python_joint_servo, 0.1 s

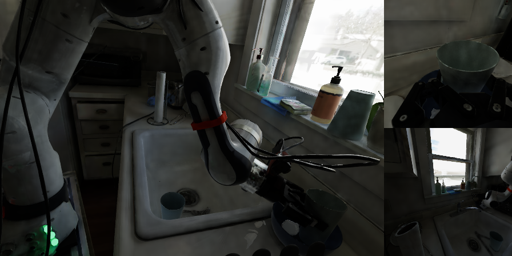R joints -11 29 -17 -121 -137 135 -21, 580 -405 101, 50 -82 -27, -83 -55 13, 78. Camera 69 -496 479, 55 73 -42, 82 -56 11
arm.servo_j([-0.186, 0.504, -0.294, -2.114, -2.390, 2.355, -0.370])
arm.gripper.move(0.078)

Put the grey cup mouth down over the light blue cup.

arm.servo_j([-0.099, 0.369, -0.345, -2.236, -2.443, 2.220, -0.573])
arm.gripper.move(0.038)
